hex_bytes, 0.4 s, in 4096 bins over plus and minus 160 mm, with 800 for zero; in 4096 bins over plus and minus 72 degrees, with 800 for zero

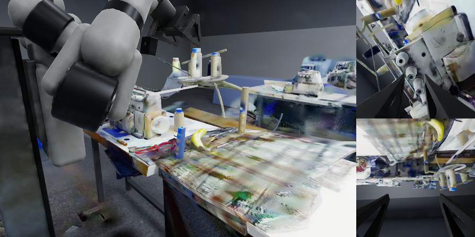R 24 -28 655, 58 62 53, -65 -4 76, 89. L -232 192 1028, 76 49 43, -60 79 14, 34. Camera 388, 0 28 96, 100 0 0

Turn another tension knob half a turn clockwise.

8008008008008008000327ED7D98528008008009D4
